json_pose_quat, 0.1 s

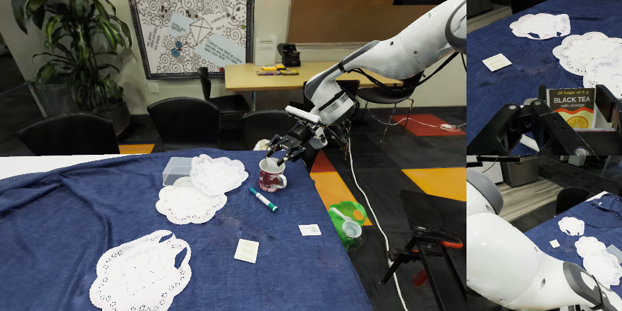R 591 -304 127, 52 78 -34, 83 -56 -2, 56. Camera 502 352 579, 28 -78 -56, -94 -33 -2
{"arm": {"position": [0.591, -0.304, 0.127], "rotation": [0.277, -0.726, -0.380, -0.503], "gripper": 0.056}}

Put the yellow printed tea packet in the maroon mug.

{"arm": {"position": [0.597, -0.308, 0.101], "rotation": [0.271, -0.723, -0.384, -0.506], "gripper": 0.030}}
